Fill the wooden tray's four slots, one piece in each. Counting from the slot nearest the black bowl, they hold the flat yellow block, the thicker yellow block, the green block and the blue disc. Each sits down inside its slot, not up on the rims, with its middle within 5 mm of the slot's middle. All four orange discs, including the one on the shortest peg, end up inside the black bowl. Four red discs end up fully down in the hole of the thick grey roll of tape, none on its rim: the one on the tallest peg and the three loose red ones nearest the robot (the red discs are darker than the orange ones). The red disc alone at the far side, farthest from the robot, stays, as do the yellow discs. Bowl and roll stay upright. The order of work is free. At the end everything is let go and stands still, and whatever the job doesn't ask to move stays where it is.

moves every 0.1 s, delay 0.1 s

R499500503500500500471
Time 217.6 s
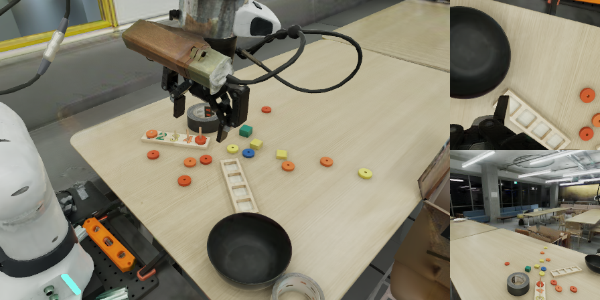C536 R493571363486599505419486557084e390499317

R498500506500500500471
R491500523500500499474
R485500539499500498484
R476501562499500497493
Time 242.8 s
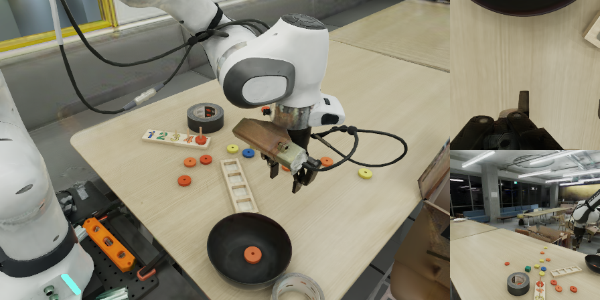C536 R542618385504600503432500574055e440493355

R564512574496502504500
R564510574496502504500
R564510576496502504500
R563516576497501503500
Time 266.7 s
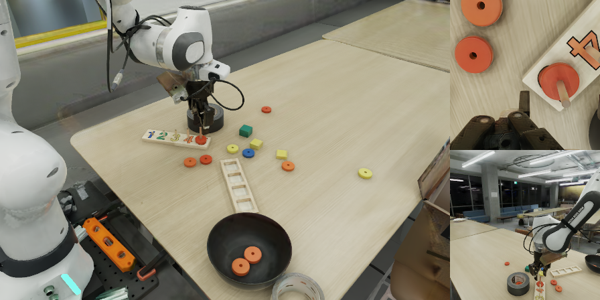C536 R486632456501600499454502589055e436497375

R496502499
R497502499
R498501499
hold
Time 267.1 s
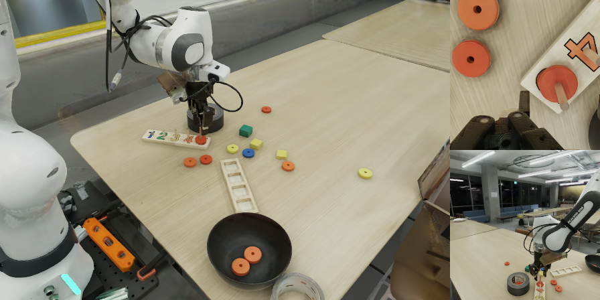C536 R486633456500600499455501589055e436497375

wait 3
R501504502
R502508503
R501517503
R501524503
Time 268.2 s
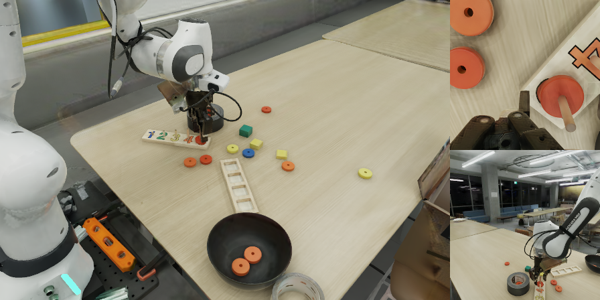C536 R485641456500600500455500589055e438499379

R500506500
R500503501
R500502501
R500502501
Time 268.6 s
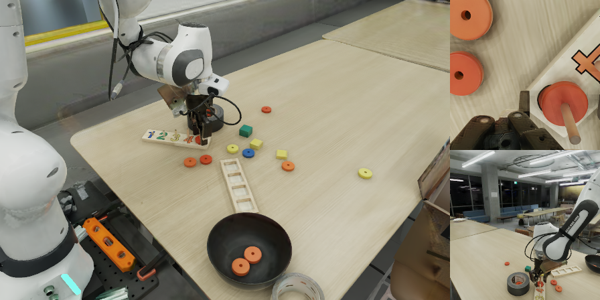C536 R485642456500600500455500589055e439500380

R500502501
R500502501
R500502501500500500460
R500502501500500500460
R500501501500500500460
R500501501500500500460
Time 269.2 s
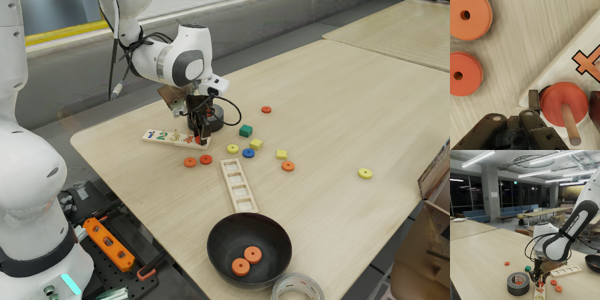C536 R485642456500600500455500589036e439500380

R500500501500500500464
R500500501500500500464
R500500501500500500464
hold
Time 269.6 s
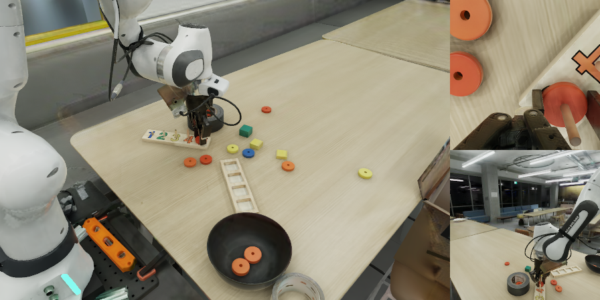C536 R485642456500600500455500589036e439499380

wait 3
R499496498
R497491496
R497478496
R498466496
R497453495
R496445493
R496445492
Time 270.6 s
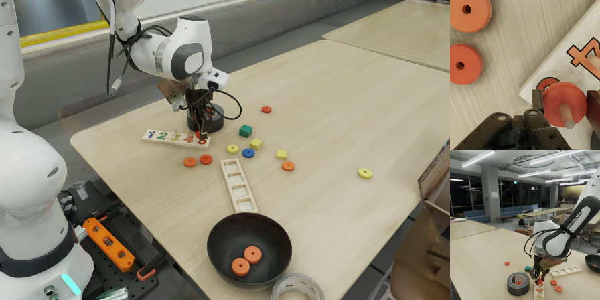C536 R485634457501600501455500589036e436497376

R496449492
R495463494
R495475496498499501490
R498486514498495501490
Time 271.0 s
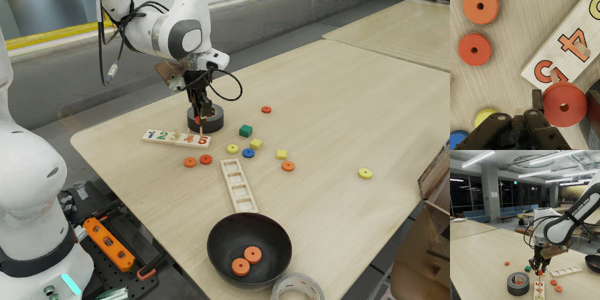C536 R485623457502600502455499589036e433494371

R501492530498491502490
R504496552497486502490
R506501568497482502490
R507516571497482502490
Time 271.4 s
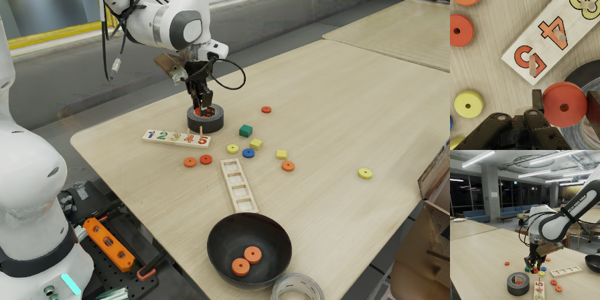C536 R485620468502600503445499583036e435497376

R508529568497483501490
R508535548496487501490
R509533531496491501490
R509520516496495500490
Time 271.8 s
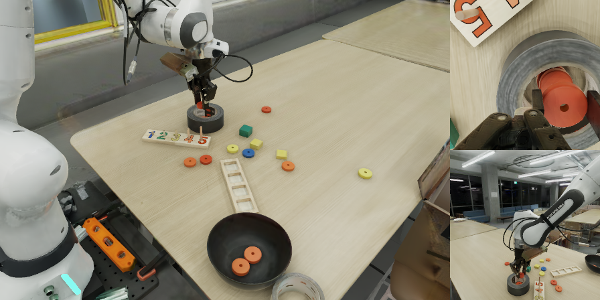C536 R485631485499600502434498575036e441505389

R509507508497497499490
R507497503498498498490
R506493500498498498490
R505492498498498498490
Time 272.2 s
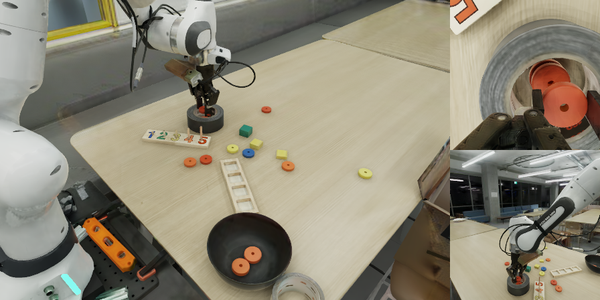C536 R487633488499600502433498574036e443508392

R504493497498498499490
R503495496
R502496496
R501497496
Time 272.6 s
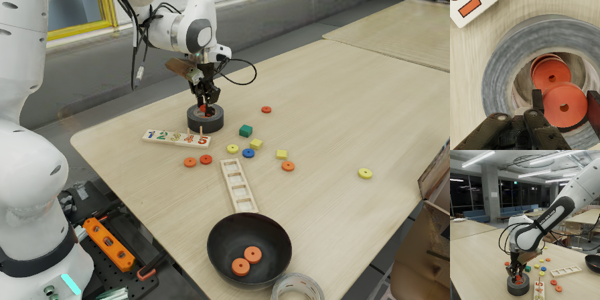C536 R487632488500600501432499573036e443508392

R501498497
R501499497
R500499498
hold
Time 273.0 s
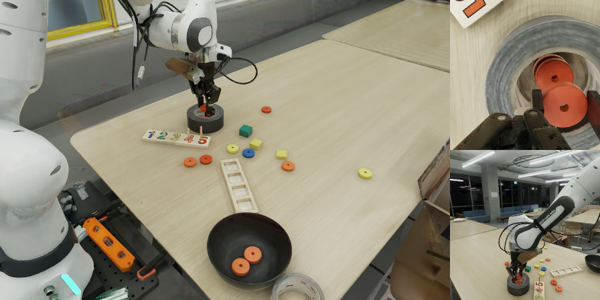C536 R488631487500600500431500573036e443508392

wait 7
R500504501
R501508502
R502514502
R502520503
R502523503
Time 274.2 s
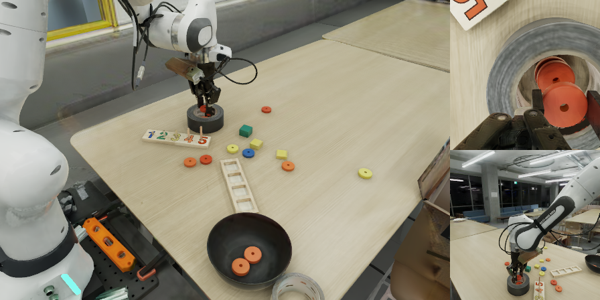C536 R487633486499600499431500573036e443509392

R502524504
R502519505
R502515505
R503510506
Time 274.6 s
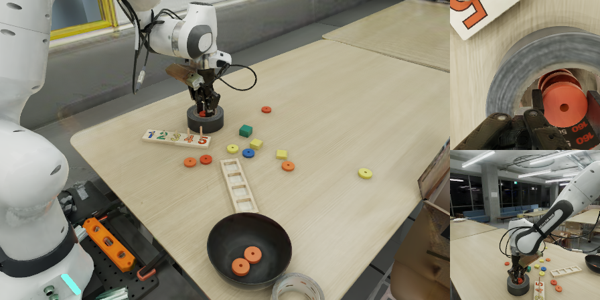C536 R487637485499600498431501573036e443510394

R503507507
R504506507502501498514
R504506507502501498505
R504506507502501498505
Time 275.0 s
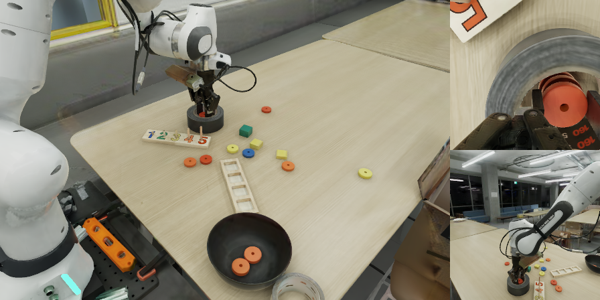C536 R487637485499600498431501573042e443510394

R503506506
R502505504
R501504503
R501501502
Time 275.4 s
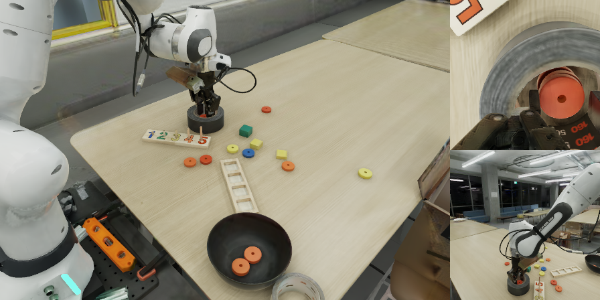C536 R487639486500600500432500573041e444511395

hold
R501498501
R501498501
R501498501
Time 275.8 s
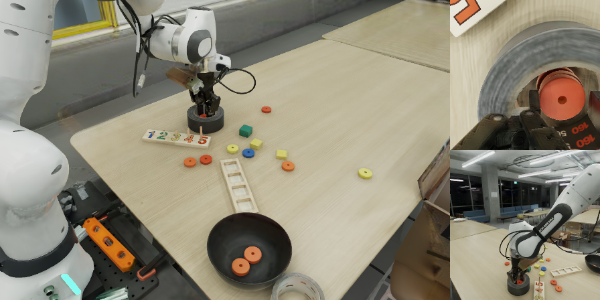C536 R487639487500600500432501573041e444511395

R499491499
R498483496
R498470495
R497459494
R504460490499498501509
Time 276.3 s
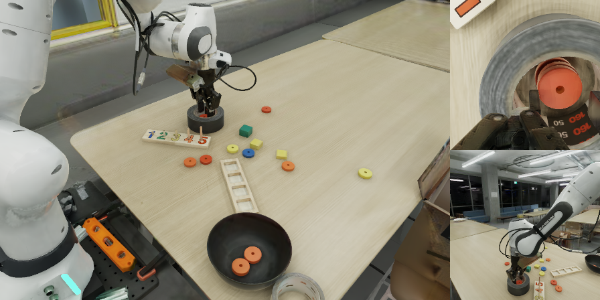C536 R488634488501600501432500573041e443509393

R510466486498496502509
R526479472498492502506
R540490459498488502500
R555496447498485503500
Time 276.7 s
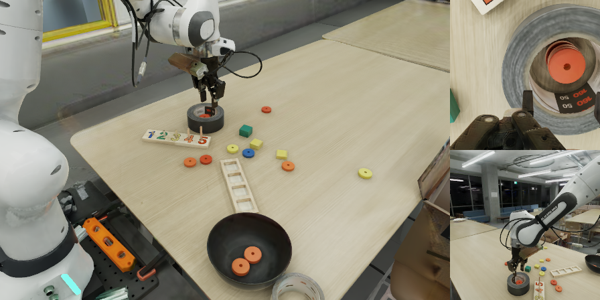C536 R495626484503600501429501570050e443506389

R561499438498483503500
R562498435498482504500
R559497436499482504500
R547505445500483504500
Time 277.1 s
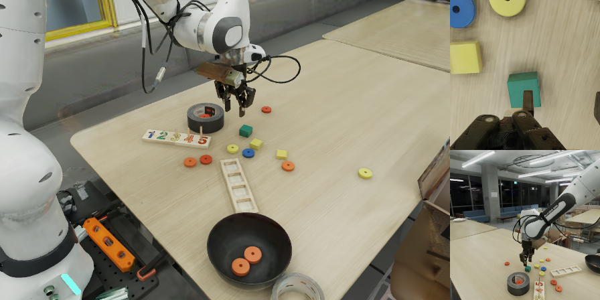C536 R521627465504600499418504557050e450506384

R537514454500485504500
R520521470500489504500
R508526484501492504500
R500521495502495504500
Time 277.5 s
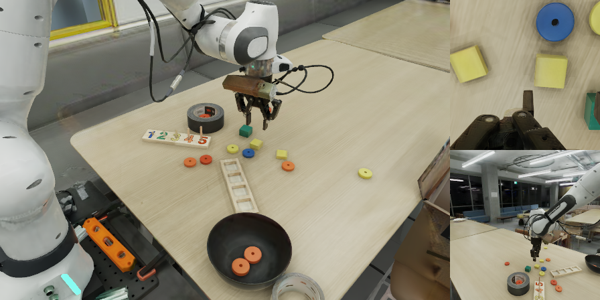C536 R530631454503600498413504549050e453507382

R496514501503496503500
R496506502503497503500
R496501502503498502500
R496500502503498502500
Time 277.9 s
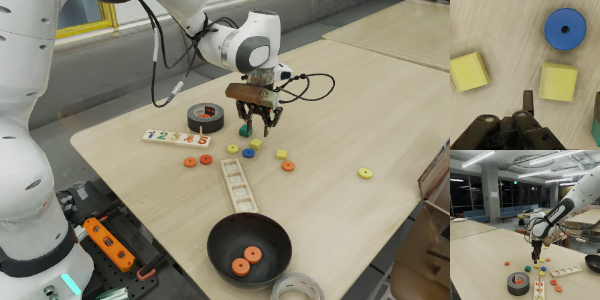C536 R530634454502600498412503547050e455509383

R496500502503498502500
R497500501502499502500
R497500499
R498500499
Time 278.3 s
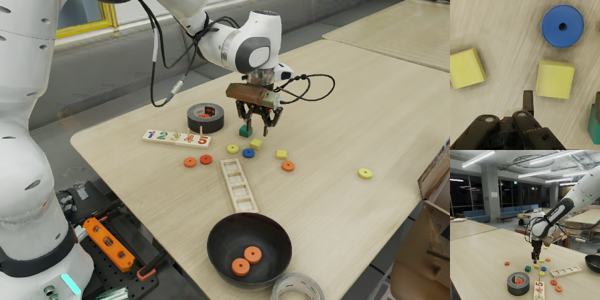C536 R529634455501600500411501546050e455509383

R498500499
R498500499
hold
hold
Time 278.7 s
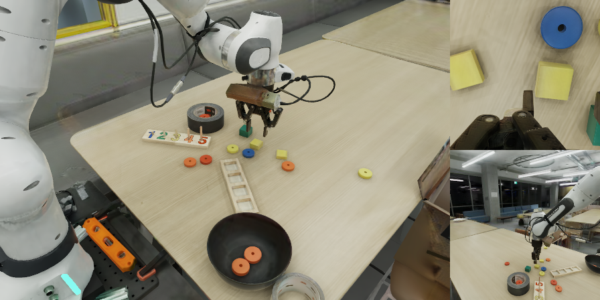C536 R529634454500600500411500546050e456509382

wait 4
R501504501
R503509502
R503517501500504500500
R504525500500506500500
R504529499500508500500
R504529498499509500500
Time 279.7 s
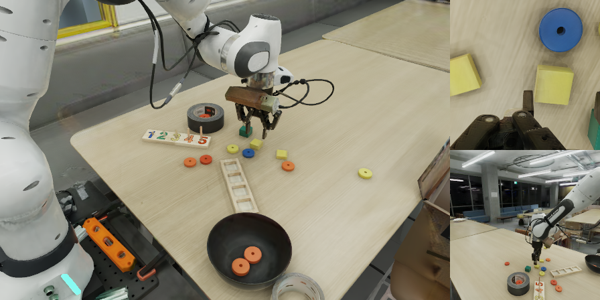C536 R529639454500600501413500550050e456510383

R503523498499508500500
R503516499499507500500
R503510500499505499500
R503506501499503499500
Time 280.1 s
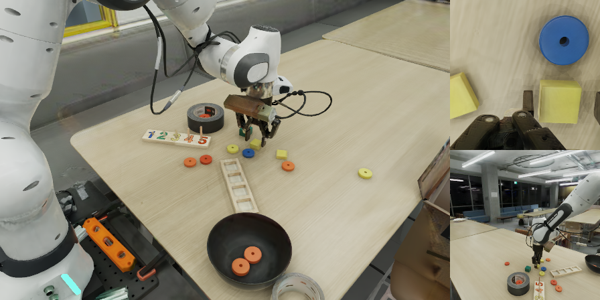C536 R529643453499600500416499554050e458511384

R503505502
R503505502
R503505501
R503505502
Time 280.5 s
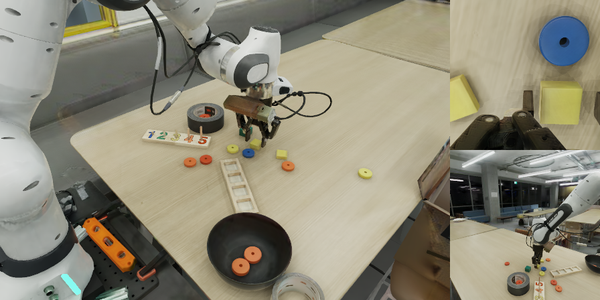C536 R529643453500600500416500555050e458511384

R503505502499501500460
R503503502500500500460
R503501503500500500460
R503500502500500500464
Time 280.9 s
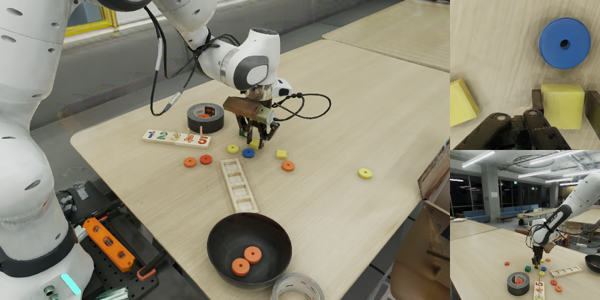C536 R529644453500600500417500555031e458512385

R502500502500500500469
R501500501500500500469
R500500500500500500469
hold
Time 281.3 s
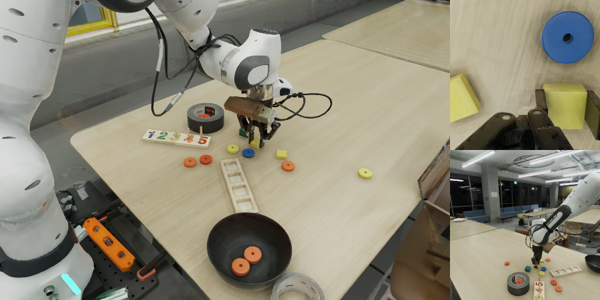C536 R530644454500600500417500555031e458512385

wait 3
R499492499
R499483498
R496468489500504500490
R492453479499508501490
R483451455499517501490
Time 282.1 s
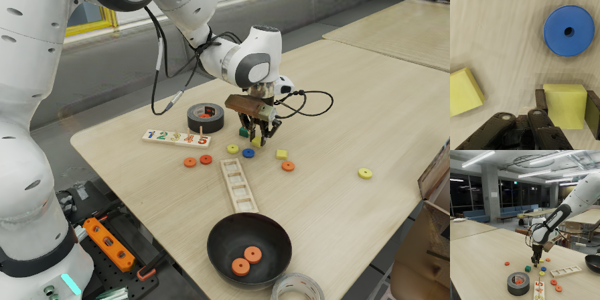C536 R531640453501600501418501558031e456510383

R474454435499524502490
R465468415500530502490
R458480404500534502490
R455490401500536502490
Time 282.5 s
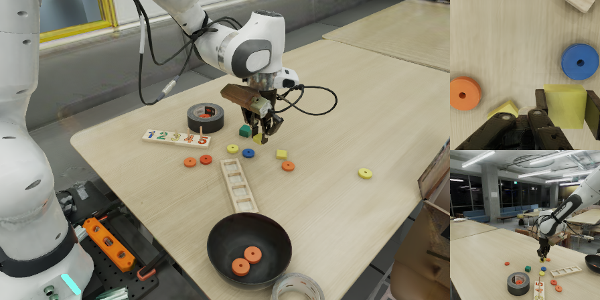C536 R527630431500600498441502581031e447500372

R455495403501537500490
R459508415502533499490
R464518425502528499490
R471523447502519499490
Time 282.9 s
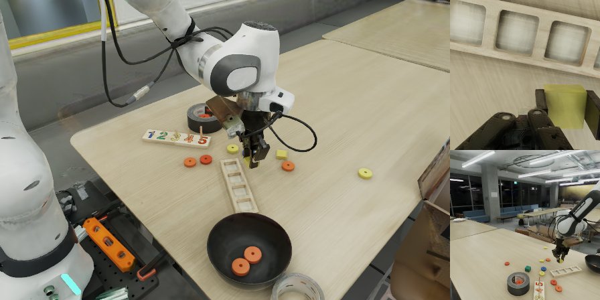C536 R519632409499600499469501595031e441494363

R479525466501512499490
R486516483501506499490
R490508493501503499490
R494503497
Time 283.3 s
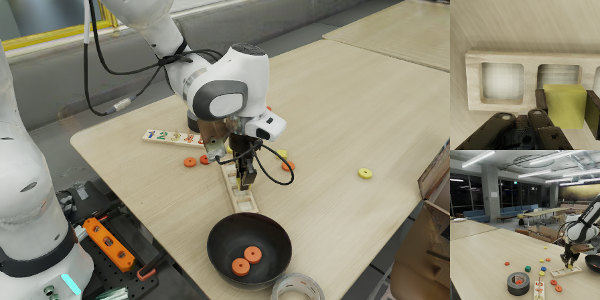C536 R515638401499600499478501598031e440493360

R495501498
R495501498
R495501498
R495500498
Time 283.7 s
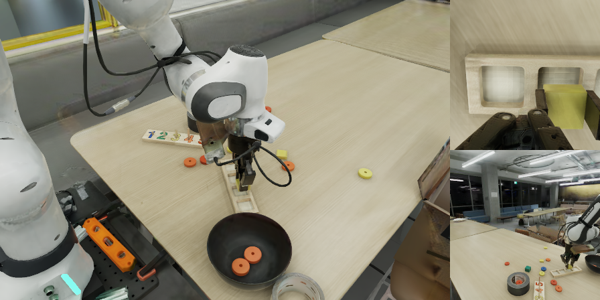C536 R515638401500600499479501598031e440493360

R496499499
R497498500
R498497500
R499497500
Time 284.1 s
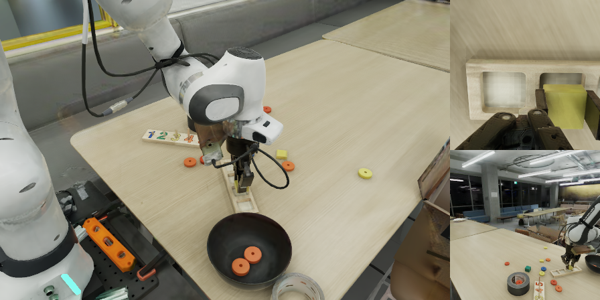C536 R514639400500600500479500598031e439493360

R500498500
hold
hold
hold
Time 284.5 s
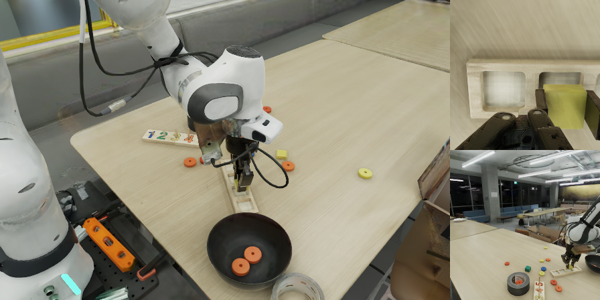C536 R514638400500600500479500598031e439493359

hold
R499503500
R499504500
R499506500
R499507501
R500507501
R501506501
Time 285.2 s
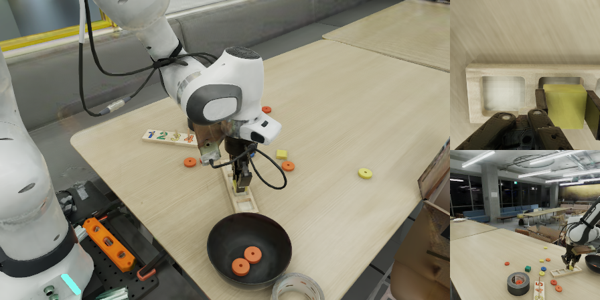C536 R513639400500600500479500598031e439493359

R502506501
R503505501
R503505501
R503505501
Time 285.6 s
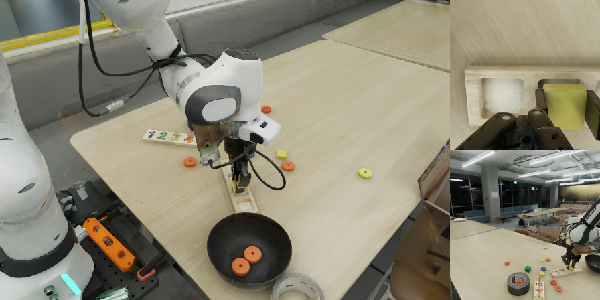C536 R513639400500600500479500598031e439493360

R502504501
R502502501
R502502501
R503503502
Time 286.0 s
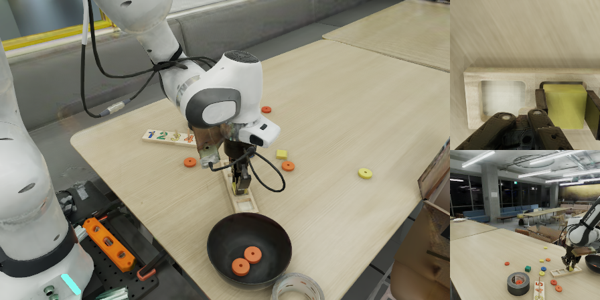C536 R513641400500600500479500598031e440494360

R502504502
R502505501
R502504501500499500514
R502502501500499500510
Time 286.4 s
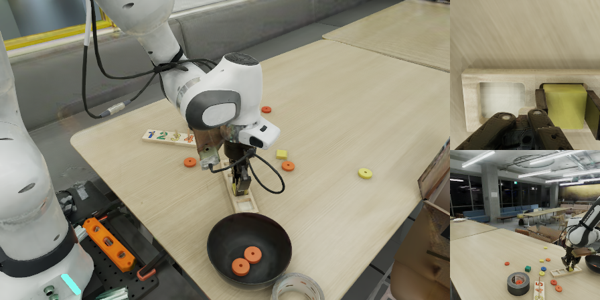C536 R513642400500600500480500598031e441494361

R502500501500499500510
R502499501500499500510
R502499501
R502499501
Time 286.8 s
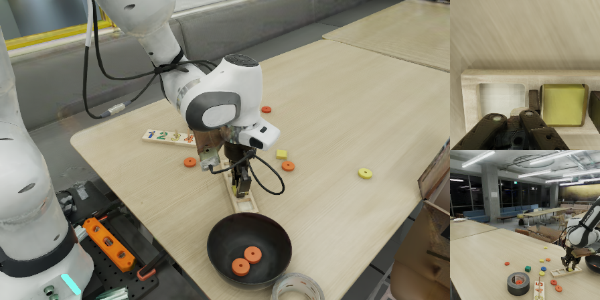C536 R513642400500600500479500598041e441494361

R502499501
hold
hold
hold
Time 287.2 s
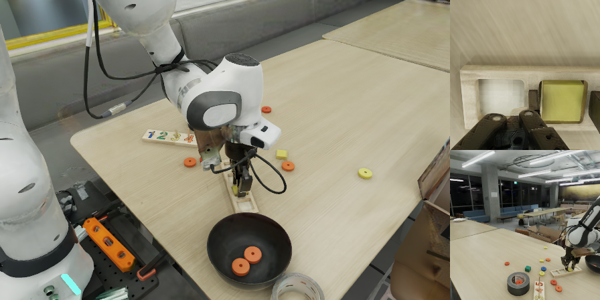C536 R514642400501600500479500598042e441494361

hold
hold
R499493502500500501514
R500486505500500501514
R502473520500499501511
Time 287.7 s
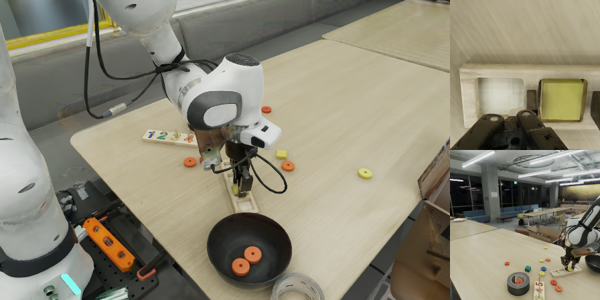C536 R515641401501600500478500598055e441494362

R504462533
R506461554500498500500
R509466568499498500500
R511479576498497501500
